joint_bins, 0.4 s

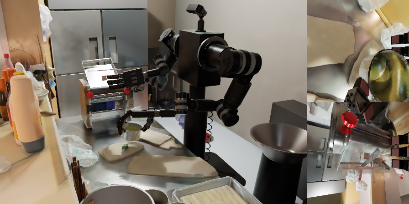R joints 136 -108 -134 -93 -37 78 -38, 498 -167 358, 44 -19 -88, 76 -44 47, 91, tips -30 88 165, 10 185 207, 6 212 184, 7 229 152. L joints 81 110 90 91 135 30 79, 494 148 152, 11 -79 -60, -94 -27 19, 95, tips -38 -92 159, 38 -203 201, 7 -219 172, 2 -234 140. Camera 948 1676 922, -32 -88 -34, -94 34 0

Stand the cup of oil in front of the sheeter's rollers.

128 128 128 128 128 128 128 199 128 128 128 128 128 128 128 128 128 128 128 128 99 133 122 76 83 117 181 197 128 128 128 127 128 128 128 128 128 128 128 128
